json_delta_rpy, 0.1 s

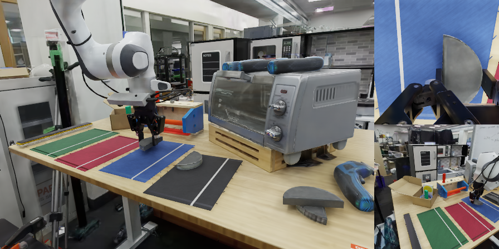R 552 119 32, 0 0 -100, -7 100 0, 50. Camera -16 -410 305, 81 52 -28, 53 -85 -5

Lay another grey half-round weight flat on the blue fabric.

{"arm": {"position": {"x": 0.3, "y": 0.0, "z": -1.6}, "rotation": {"roll": 0.1, "pitch": 0.1, "yaw": -0.1}, "grip": 0.11}}
